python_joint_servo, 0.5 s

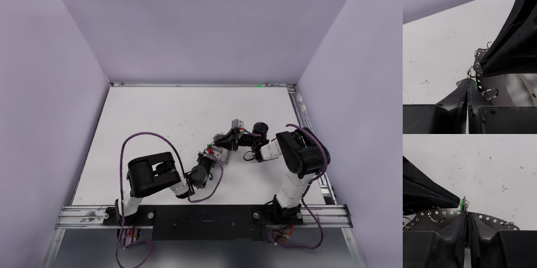R joints 13 108 32 65 -69 -7, 301 -70 96, 11 99 -6, 99 -12 -5, 2. L joints -68 119 37 84 -50 12, 281 -34 94, 95 -31 2, -30 -93 -19, 2. Camera -110 11 854, 52 -1 -86, -1 -100 0
right.servo_j([0.233, 1.878, 0.563, 1.139, -1.213, -0.120])
right.gripper.move(0.002)
left.servo_j([-1.192, 2.069, 0.641, 1.470, -0.875, 0.216])
left.gripper.move(0.002)

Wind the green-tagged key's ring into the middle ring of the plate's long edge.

right.servo_j([0.238, 1.889, 0.546, 1.202, -1.176, -0.117])
right.gripper.move(0.000)
left.servo_j([-1.190, 1.981, 0.652, 1.292, -0.866, 0.133])
left.gripper.move(0.000)
